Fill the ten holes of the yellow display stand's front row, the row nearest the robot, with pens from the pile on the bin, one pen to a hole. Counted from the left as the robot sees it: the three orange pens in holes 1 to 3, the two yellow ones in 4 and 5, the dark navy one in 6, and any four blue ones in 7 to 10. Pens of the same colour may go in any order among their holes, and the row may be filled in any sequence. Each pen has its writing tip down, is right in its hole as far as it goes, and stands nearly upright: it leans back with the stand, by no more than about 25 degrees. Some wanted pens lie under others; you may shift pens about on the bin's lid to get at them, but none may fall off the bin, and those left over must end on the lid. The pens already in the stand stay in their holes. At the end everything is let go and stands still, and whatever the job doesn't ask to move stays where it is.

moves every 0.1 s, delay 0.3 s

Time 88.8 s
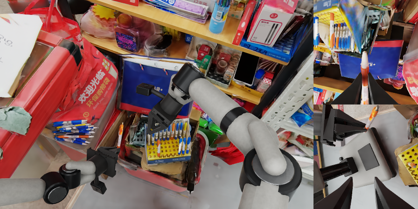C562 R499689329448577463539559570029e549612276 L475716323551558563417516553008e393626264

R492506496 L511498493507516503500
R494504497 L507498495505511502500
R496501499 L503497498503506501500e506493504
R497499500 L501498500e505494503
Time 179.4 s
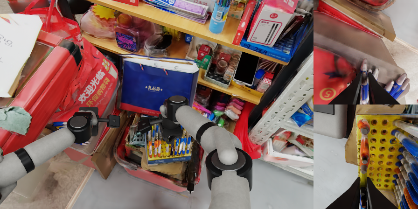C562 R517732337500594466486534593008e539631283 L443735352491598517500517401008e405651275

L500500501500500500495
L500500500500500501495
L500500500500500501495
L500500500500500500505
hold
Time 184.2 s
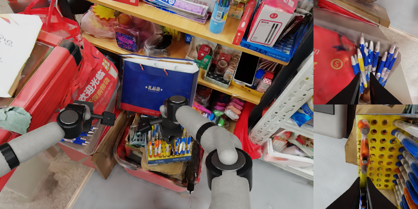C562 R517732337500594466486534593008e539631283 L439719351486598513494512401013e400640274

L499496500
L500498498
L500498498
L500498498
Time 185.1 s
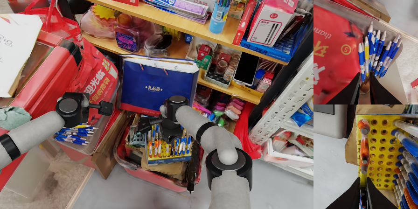C562 R517732337500594466486534593008e539631283 L437715353485598509499509400013e402638276

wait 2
L500500500500500500509
L500500500500500500509
L500500500500500500506
hold
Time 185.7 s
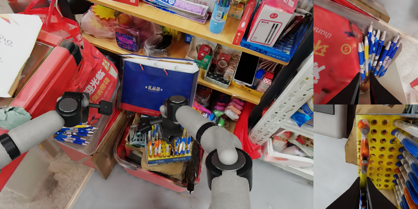C562 R517732337500594466486534593008e539631283 L437715353485599509500509400017e402637276

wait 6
L502509500500500499495
L504517501499500497495
L507530502498501495491
L511539501497502493494
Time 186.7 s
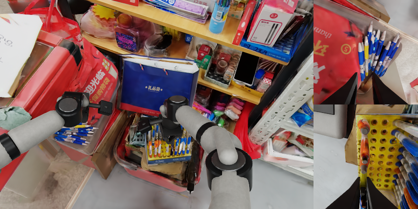C562 R517732337500594466486534593008e539631283 L437715353486599509501509400018e403640276

L512538499498502493500
L510532500499501495500
L507523500
L504516501
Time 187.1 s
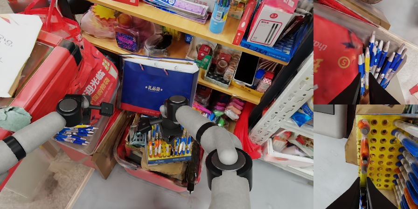C562 R517732337500594466486534593008e539631283 L439726354493600506501506400010e405644277

L503509502
L501504503
L501502503
L502501502
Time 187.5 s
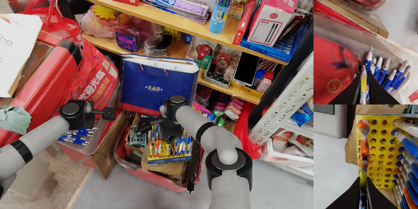C562 R517732337500594466486534593008e539631283 L441733354495600504502504400010e407649277

L501502502
L501502501
hold
hold
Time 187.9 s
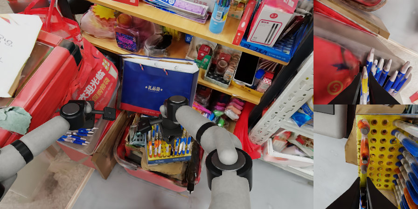C562 R517732337500594466486534593008e539631283 L441733354495600505501505400010e407649277

hold
hold
L499504500
L499507500
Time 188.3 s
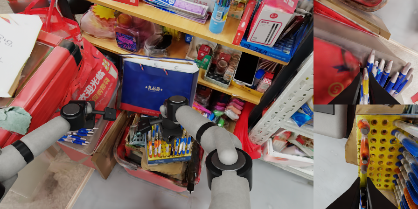C562 R517732337500594466486534593008e539631283 L441733354495600505501505400010e407650277

L499509499
L500507500
L501503501
hold
hold
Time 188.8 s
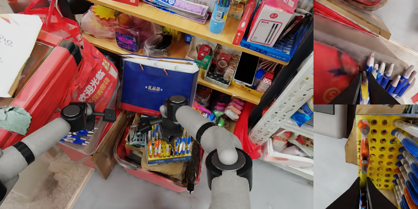C562 R517732337500594466486534593008e539631283 L441736354495600505501505400010e407650277

hold
hold
L500500500500500500495
L500500500500500501495
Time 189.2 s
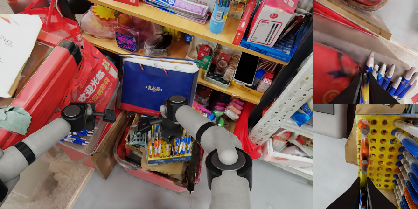C562 R517732337500594466486534593008e539631283 L441736354495600505501505400010e408651277

L500500500500500501495
L500500500500500500495
L499500500500500500495
L500500499499500500505
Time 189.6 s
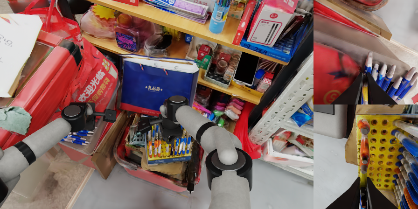C562 R517732337500594466486534593008e539631283 L441736355495600506500506400007e408651277

hold
hold
hold
R499500499500500500522 L499495498
R499500499500500500522 L498489497
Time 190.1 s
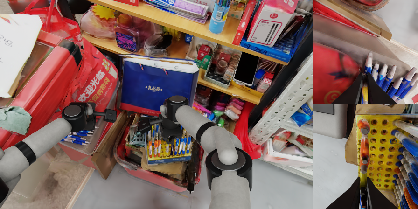C562 R517732337500594466486534593008e539631283 L441736355495600506501506400007e408651277

R500494502501500500515 L498482496
R500487504 L499476497
R500481506 L505475496503505501500
R503475508 L510476494506510502500
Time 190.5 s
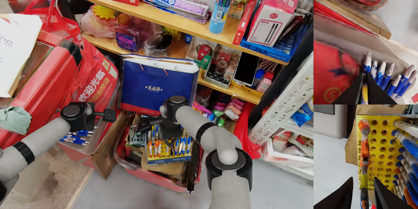C562 R517732336500594466485534593029e539630283 L440733354495600505500505400007e406649276

R501472507500503500500 L519477490510518504500
R499469507499504501500 L522477490513524505500
R496465503497509503500 L520483488516529506500
R492462500496514505500 L516489487517531506500
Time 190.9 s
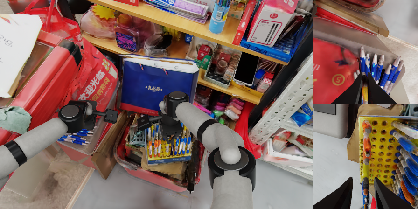C562 R516725338500594466486534593029e539627282 L445725351494599512486511402007e402644274

R490461498495518506500 L513495484517531506500
R489462496494519506500 L513495484517531506500
R489462495494520506500 L515493485517531506500
R488462495494519507500 L516493484516531505500
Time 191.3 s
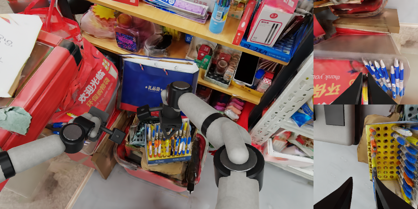C562 R513712337488591461500540592029e541621281 L453722345496593536446528421007e396638270

R488461495495519507500 L517493484517531505500
R489462495495519507500 L517492484517531506500
R490465497496518506500 L518493482516532506500
R492469499497516505500 L519492483516532505500
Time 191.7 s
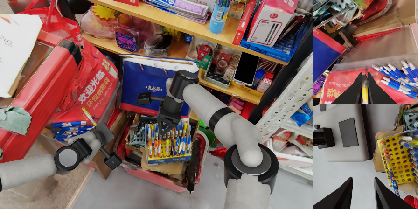C562 R508698334468585458520550584029e544615279 L460721338509583555416536460007e392634266

R493474499497513504500 L519493483517531505500
R494478499498511503500 L518494483517531505500
R494486499499508502500 L517496482516532506500
R495493498499506501500 L516495483516532506500
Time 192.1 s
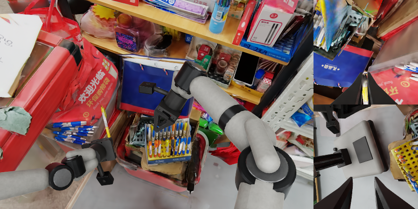C562 R504687332452578460534558574029e547610276 L468719330531571564406532509007e391630264

R495499498500503501500 L519495483516531506500
R495502498500502501500 L520495482516531506500
R494505497 L518496485514527504500
R495509495 L515495488512522503500
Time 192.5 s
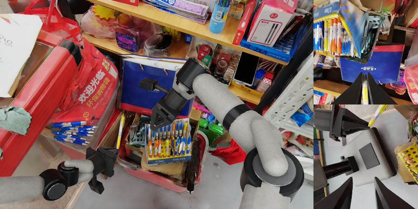C562 R502684330448577463539560570029e549609275 L474718322553561560418517555007e392627264

R495508496 L511495492508515502500
R497506497 L509495493505511501500
R499502499 L505496497503506500500
L503497499502503499500e505496503
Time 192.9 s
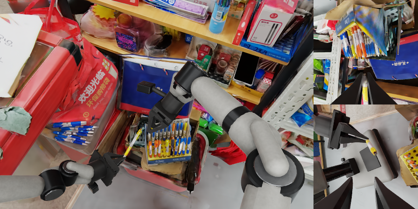C562 R499687329447576463538561569029e549610275 L479718317566556550438502579007e394626266

L502497500e504496503
L503496501
L503496501
L502497501
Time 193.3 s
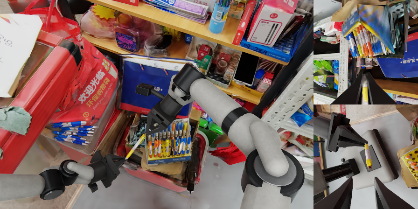C562 R499688328447576463538561569029e550611275 L480719316568556548443499582007e395625267

L501498500
L501498500
hold
hold
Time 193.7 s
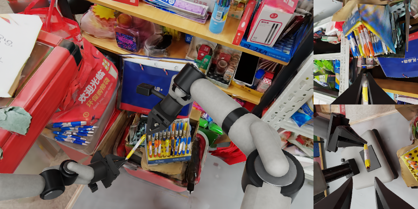C562 R499688328447576463539561569029e550611275 L480718316568555548443500582007e396625267

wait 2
R498508500499500501495
R496515500499499502495
R492520496498499502493
R488521492
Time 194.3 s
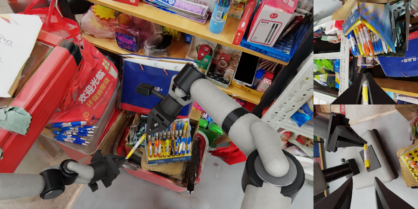C562 R499689328446576463539561569026e550612275 L480718316569555548443500582007e396625267

R487516492
R488513492
R493507496
R496503498
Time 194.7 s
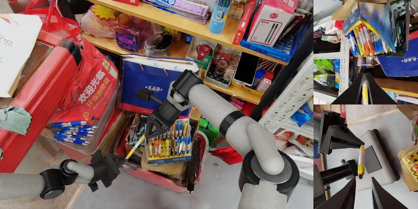C562 R497695326446575462539562568021e550615276 L480718316569555548443500582007e396625267

R498501500
R498501500
R498501499
R498501499
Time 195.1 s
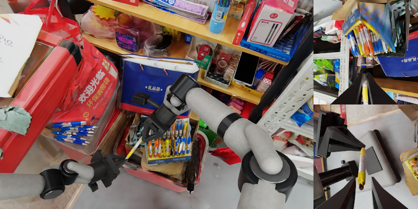C562 R495697326445575462538562568021e550616277 L480718316569555548443500582007e396625267

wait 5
R500498502500500500495
R499496504501501500495
R499496503501501500491
R500497502500501500492
R501498502500500500494
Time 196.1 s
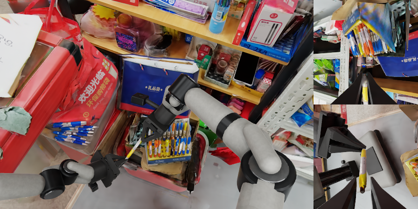C562 R495697325445575462538563568016e550616277 L480718316569555548443500582007e396625267

R501498502500500500495
R501498501500500500495
R501498501500500500495
R500498501500500500505
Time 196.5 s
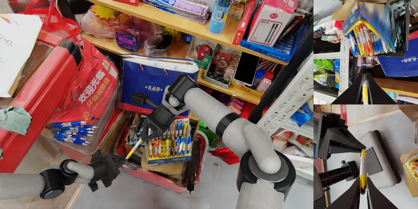C562 R494697326445575462538563568008e550616277 L480718316569555548443500582007e396625267

hold
R500498501
R500499501
hold
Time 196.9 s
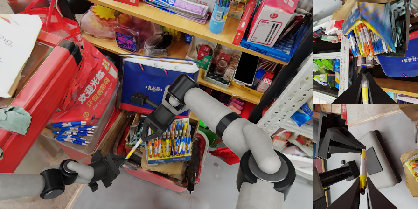C562 R494697326445574462538563568008e549616277 L480717316569555548443500582007e396625267

hold
R500500500 L500501500500500500514
R501502499 L500501500500500500514
R501502499 L499499498500500500511
R500502499 L497498497
R505502502501495498500 L494496496e501490498
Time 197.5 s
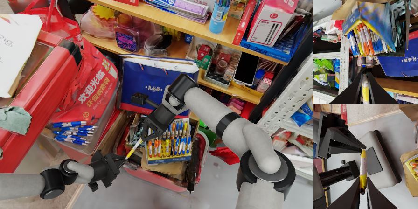C562 R494697326445574462538563568008e549616277 L480717316569555548443500582018e396624267

R511503505504491497500 L493495494e500488497
R519504509507484494500 L492493494
R524506510508479492500 L493491493
R530506514510475490500 L490490493
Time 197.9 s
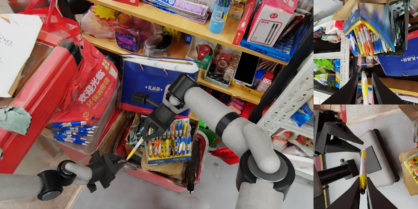C562 R497697327449577461535560572008e549616277 L478718314568556548443499582019e396622266

R532506516511472490500 L488492489
R531511516511472489500 L489491490
R528515514510473489500 L490490491
R512528506507479492500 L491492492
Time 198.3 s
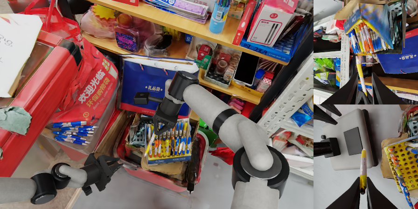C562 R508699334473588460514544589008e546614278 L475714311568555548442500582019e394619263

R499538500505485495500 L493493492
R492539498503490497500 L494494494
R493533497501493498500 L495495495
R496520504501497499500 L497496496
